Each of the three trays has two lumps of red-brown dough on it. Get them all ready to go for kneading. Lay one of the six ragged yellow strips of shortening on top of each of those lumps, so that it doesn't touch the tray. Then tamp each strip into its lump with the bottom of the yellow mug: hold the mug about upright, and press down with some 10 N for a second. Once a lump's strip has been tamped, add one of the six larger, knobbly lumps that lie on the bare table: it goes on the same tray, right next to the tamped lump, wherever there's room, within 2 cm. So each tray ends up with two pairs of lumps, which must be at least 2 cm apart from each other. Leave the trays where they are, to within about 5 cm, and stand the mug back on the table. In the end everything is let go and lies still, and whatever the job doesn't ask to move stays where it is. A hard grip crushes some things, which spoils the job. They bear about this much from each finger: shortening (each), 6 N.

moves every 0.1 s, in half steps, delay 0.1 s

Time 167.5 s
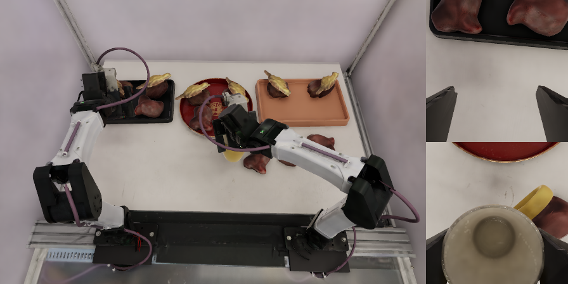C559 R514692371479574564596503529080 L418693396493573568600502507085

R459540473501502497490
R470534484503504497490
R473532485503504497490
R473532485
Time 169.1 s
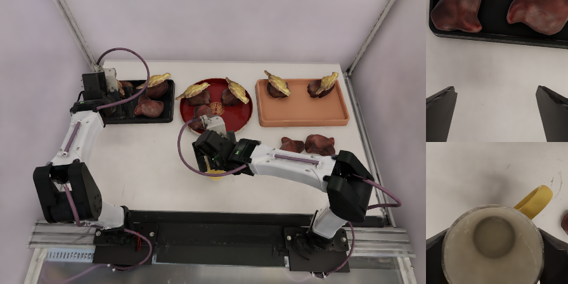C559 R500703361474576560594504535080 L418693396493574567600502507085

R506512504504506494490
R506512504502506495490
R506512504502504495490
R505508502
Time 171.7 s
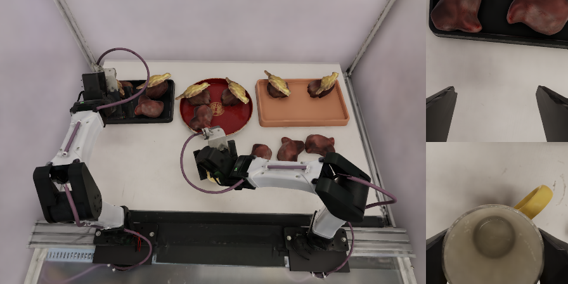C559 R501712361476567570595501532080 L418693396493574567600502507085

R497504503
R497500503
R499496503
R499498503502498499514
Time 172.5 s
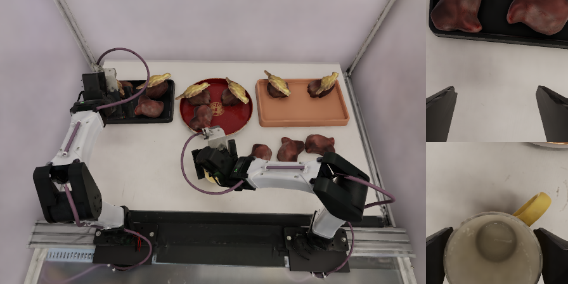C559 R499712363474564572595503531087 L418693396493574567600502507085

R515486479497498493500
R520464464496498495500
R524442454496498495500
R527424450495502498500
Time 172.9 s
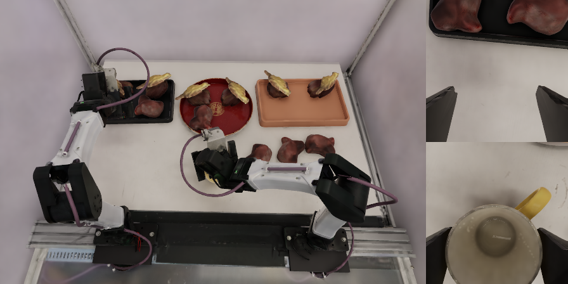C559 R500710360474564572594501533087 L418693396493574567600502507085

R529418449495506498500
R547430477488518498500
R570448498483528496500
R593472523476538494500
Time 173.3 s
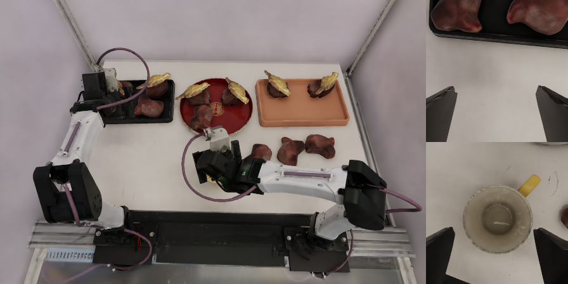C559 R502699354474564572595503532087 L418693396493574567600502507085

R605490536474544495500
R592498530477536496500
R585504524474534500500
R578506523473532502500
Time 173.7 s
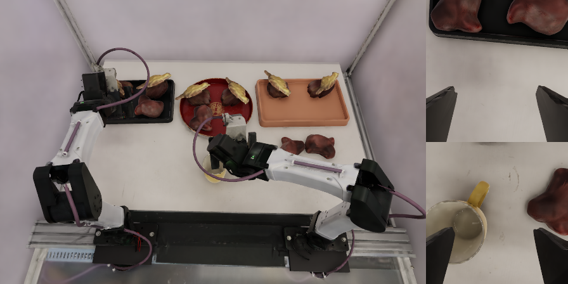C559 R515697361489569572599502514087 L418693396493574567600502507085

R566504519476528505500
R568508524474530506500
R567514523474532506500
R557512518474528506500
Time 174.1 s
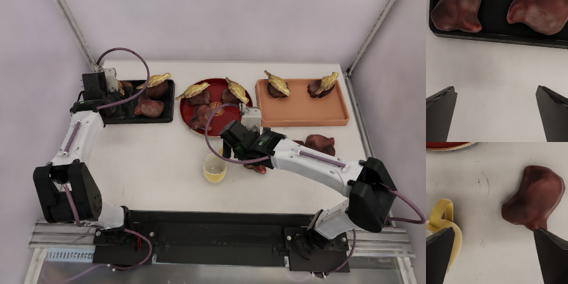C559 R528699367501575566600502496087 L418693396493574567600502507085

R558522522474530506500
R555532519472530505500
R552538516471528503500
R546538512474526504500
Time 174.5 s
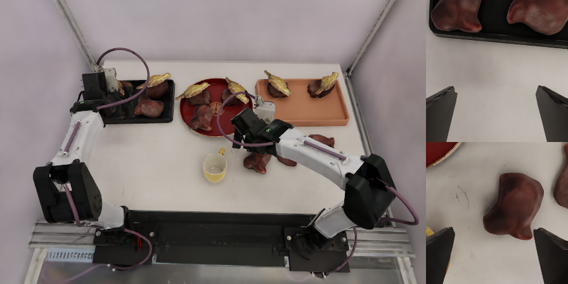C559 R538702373510579560598503480087 L418693396493574567600502507085

R533532506478522504500
R524528501481518506500
R519526499481516506500
R514522499483514505500
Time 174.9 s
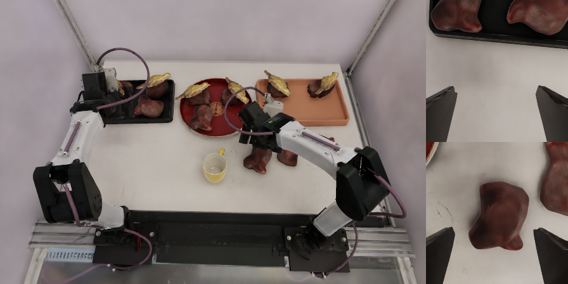C559 R544707376516583554595501469087 L418693396493574567600502507085

R511514496485512506500
R508514493485510506500
R504514490485510506500
R505520491485510506500
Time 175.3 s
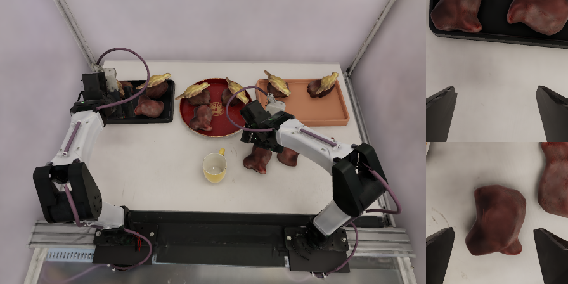C559 R546710377518584551594501465087 L418693396493574567600502507085

R505522491484512504500
R505518491486510503500
R503512490489508504500
R500504489489506504500
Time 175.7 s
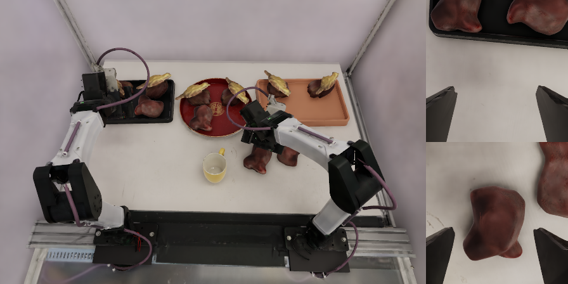C559 R547712377520585548593500462087 L418693396493574567600502507085

R501502491490506506500
R500502489490504506500
R501502491491504504500
R500502489491504504500
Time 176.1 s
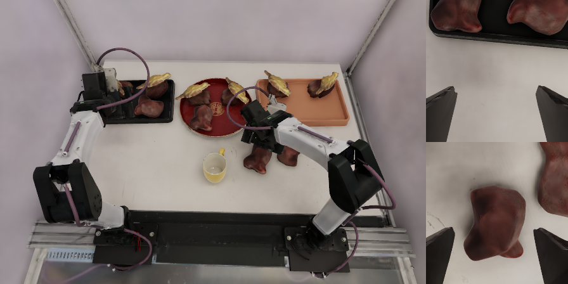C559 R547712377519586548592501461087 L418693396493574567600502507085

R500502489492502501500
R503504490494502500500
R504504494
hold
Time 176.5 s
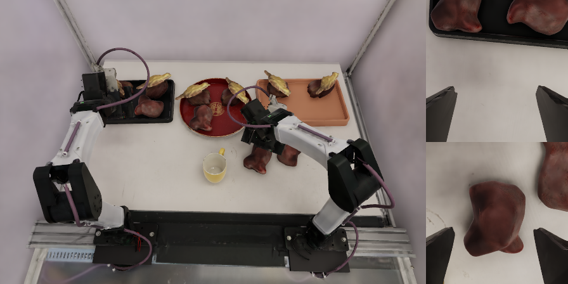C559 R547713376519588544592501460087 L418693396493574567600502507085

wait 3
R501514504
R502528506502498499500
R504556505
R506580504504494499500
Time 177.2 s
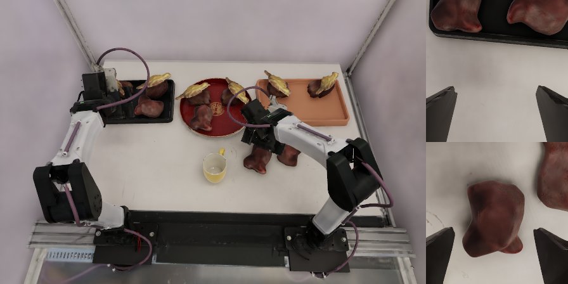C559 R547714376519588544591500459087 L418693396493574567600502507085

R505586502502494499500
R499574507504494500500
R497560510504496500500
R500554504
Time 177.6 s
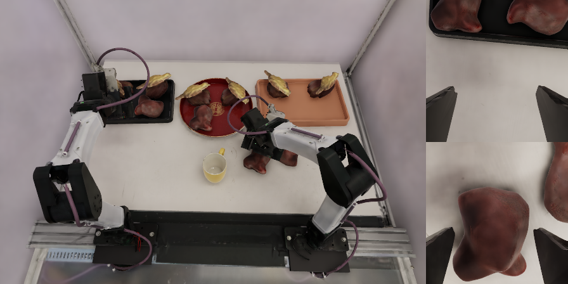C559 R548725376519588543591500460087 L418693396493574567600502507085

R500532504
R500518504504496500500
R500508504
R501508502
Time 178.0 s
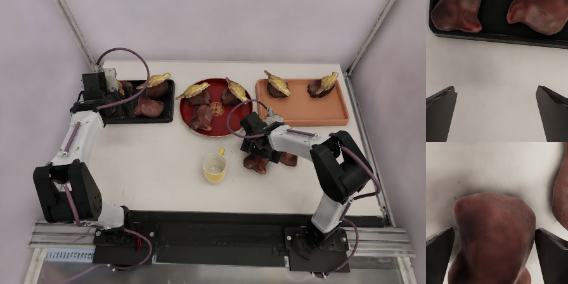C559 R547729376519588544592500460087 L418693396493574567600502507085

R504508499502496499460
R504510499502496499460
R503510497502496499460
R503508497500498500460
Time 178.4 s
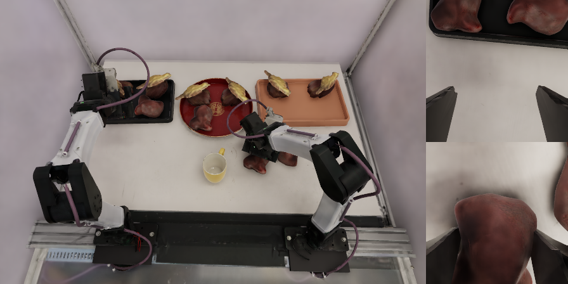C559 R547730377518588545592501460072 L418693396493574567600502507085

R501490502505498502460
R500470504510498504460
R496434512521498509490
R491398521531498513490
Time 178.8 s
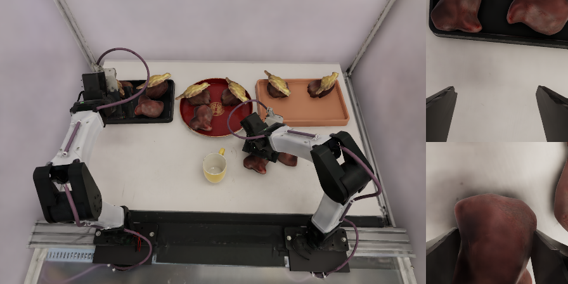C559 R547729376518587546592502461072 L418693396493574567600502507085

R502378532531496513490
R513374538525494509490
R539398545514492503490
R555416551506488500490
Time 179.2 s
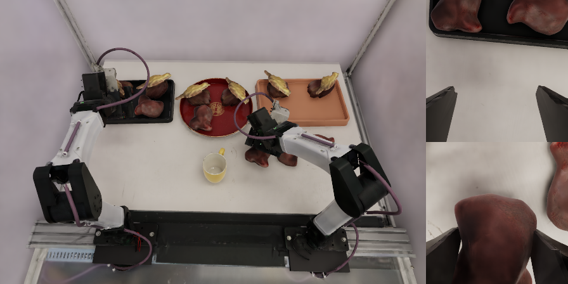C559 R548717380513583555592511463072 L418693396493574567600502507085

R563424555504484500490
R539434538504484500490
R533434540507482501490
R536434546507480501490
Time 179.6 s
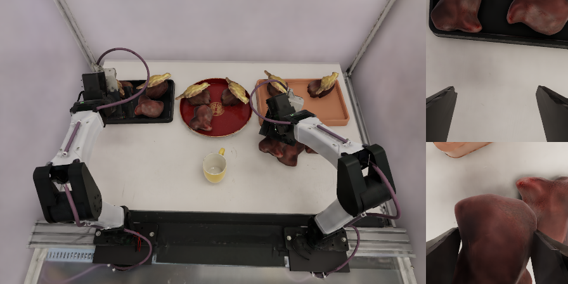C559 R560712386514584553593508464072 L418693396493574567600502507085

R549432558506478504490
R542438552508484503490
R540448551507482501490
R538462547502478499490
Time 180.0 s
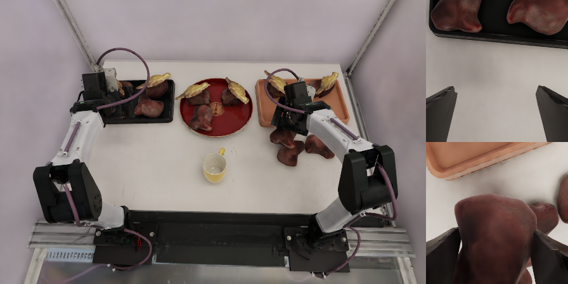C559 R569707392511583554595508468072 L418693396493574567600502507085

R549464553500478500490
R543460549504484500490
R546458550506482500490
R543458549504480500490
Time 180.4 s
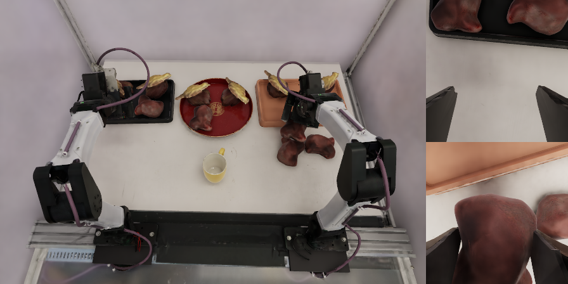C559 R578706398509585552596506473072 L418693396493574567600502507085

R552460561504478500490
R544462551506482500490
R547466548506482500490
R545466549504480500490
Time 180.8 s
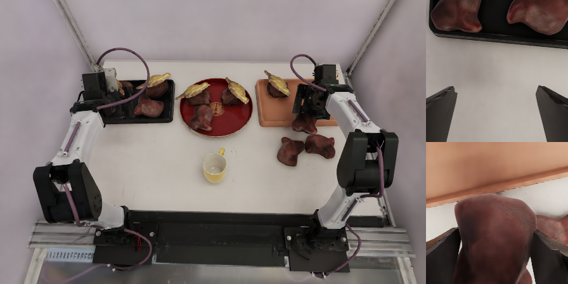C559 R588705404507586551598505479072 L418693396493574567600502507085

R552466561504478500490
R542466552506482500490
R549470547506482500490
R546472546504480500490
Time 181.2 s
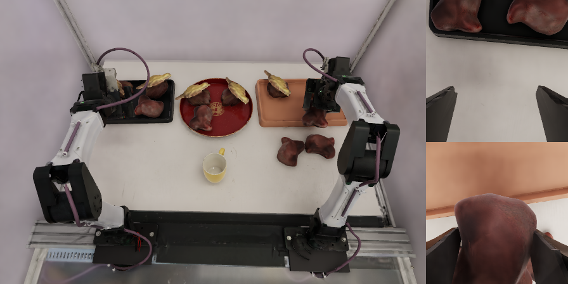C559 R597705411505586550599503484072 L418693396493574567600502507085

R554472560504478500490
R543472549506482500490
R546478546504484500490
R545484542504482500490
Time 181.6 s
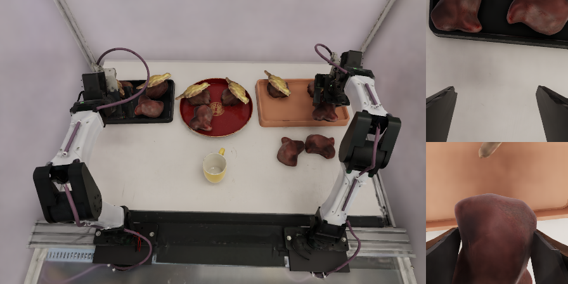C559 R607706418503587549599502490072 L418693396493574567600502507085

R550486555504480500490
R538486547505482502490
R534492536504484500490
R522494528504484500490
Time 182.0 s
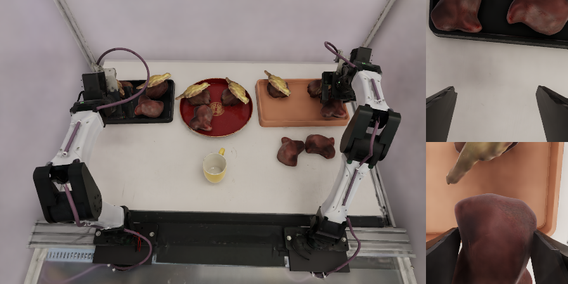C559 R615709424501588548600501495072 L418693396493574567600502507085

R518494529507484501490
R514494531507486501490
R510490530508488503490
R506480526510490503490
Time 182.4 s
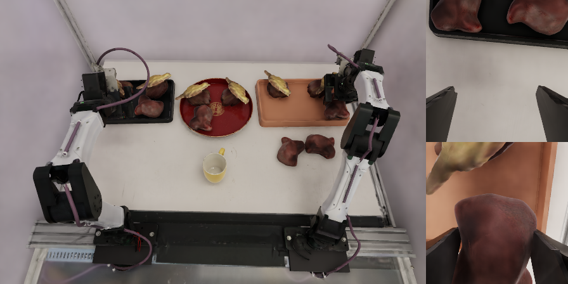C559 R620714426499589545600501500072 L418693396493574567600502507085

R503476523510492503490
R499476520510492503490
R496480521510492503490
R496484521510492503490
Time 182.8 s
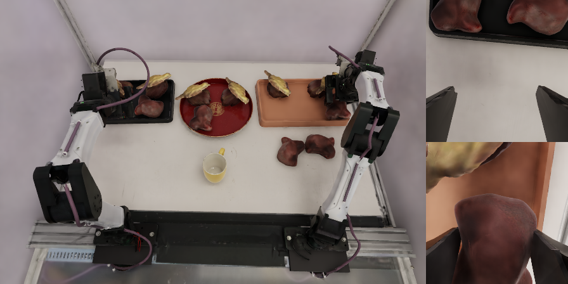C559 R621716427499589545600500503072 L418693396493574567600502507085

R497484520510494503490
R498482522512494502490
R498478522512496502490
R496474523512496502490
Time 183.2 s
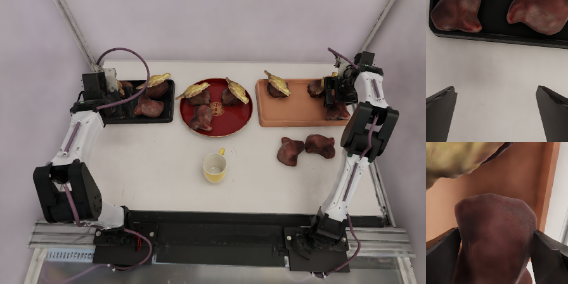C559 R621718427498590544600500504072 L418693396493574567600502507085

R496474523512496502490
R496474523512496502490
R496472523512496502490
R496472523512496502490
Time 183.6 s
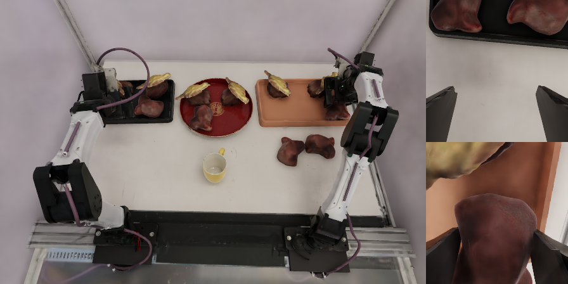C559 R621719427497590544600501505072 L418693396493574567600502507085

R497474520511498500490
R498484512507498501490
R500492504
R498494501
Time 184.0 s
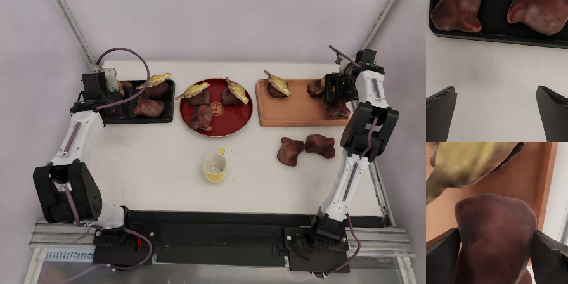C559 R621716430496588547600501506072 L418693396493574567600502507085

R500494500
R502496499
R501496497
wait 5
R499508509501502497490
R497520520501504497490
R498538522
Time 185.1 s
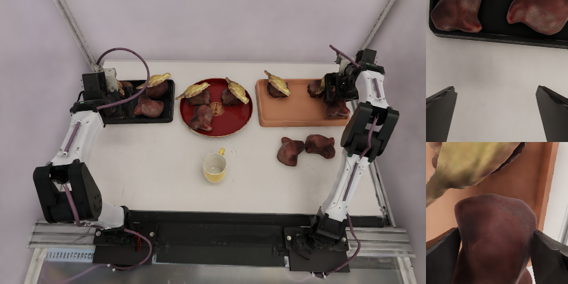C559 R621716430495588548600502506072 L418693396493574567600502507085

R503554523499506498490
R500566517497506499490
R497570510496506500490
R495556504496506500490
